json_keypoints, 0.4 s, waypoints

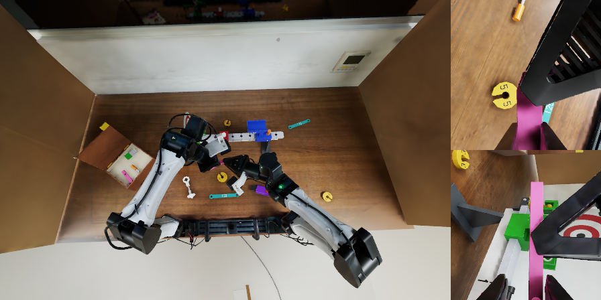R 243 16 223, 41 87 -28, 19 21 96, 23. L 240 54 233, -4 -50 -86, -89 -37 25, 14. Camera 40 22 909, 35 0 -94, -3 -100 -1
{"right": {"points": [194.3, -88.7, 256.5, 239.2, 11.1, 202.5, 247.5, 20.3, 244.1]}, "left": {"points": [243.9, 114.9, 336.7, 224.5, 48.2, 237.4, 254.6, 60.5, 228.9]}}

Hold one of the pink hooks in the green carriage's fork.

{"right": {"points": [192.9, -86.3, 255.1, 239.5, 13.7, 203.3, 247.5, 22.2, 244.5]}, "left": {"points": [244.0, 115.0, 336.6, 230.7, 50.8, 235.6, 248.6, 58.2, 230.5]}}
